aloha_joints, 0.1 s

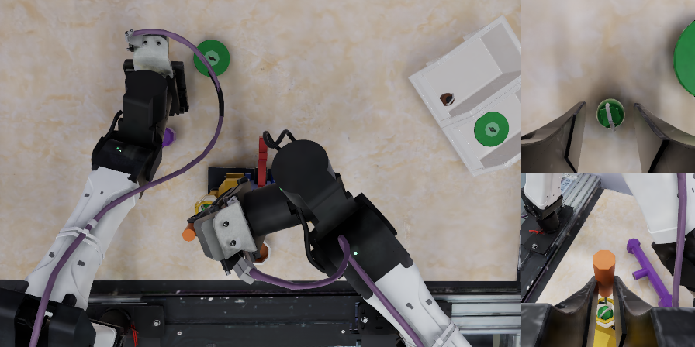R joints 38 105 93 -21 -68 -32, 269 95 271, -34 92 -19, 94 34 0, 15. L joints -17 118 75 -3 -11 -11, 496 186 23, 70 -1 -72, -3 -100 -1, 48. Camera 401 23 783, -11 -3 -99, 0 -100 3
[-0.291, 2.067, 1.308, -0.045, -0.185, -0.187, 0.52, 0.671, 1.835, 1.619, -0.362, -1.189, -0.561, 0.17]

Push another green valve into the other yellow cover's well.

[-0.291, 2.063, 1.303, -0.043, -0.186, -0.188, 0.04, 0.671, 1.835, 1.586, -0.329, -1.188, -0.559, 0.00]
